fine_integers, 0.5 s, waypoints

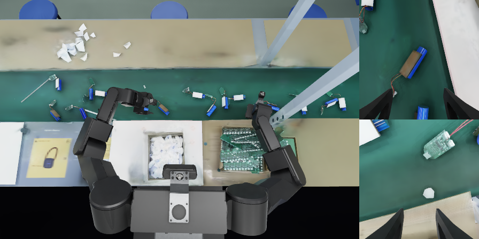R 434 -366 50, 20 -4 -98, -25 -97 -2, 38. L 453 152 83, 5 -57 -82, -98 14 -16, 61. Camera 53 -1 1164, 30 1 -95, 3 -100 0
43424,-36633,4983,30902,-4021,3151,3784,45296,15192,8251,17242,-20932,6975,6082

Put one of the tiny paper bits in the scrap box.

43633,-37035,5273,30812,-3924,3228,3838,46845,10864,6152,13922,-27353,946,4711
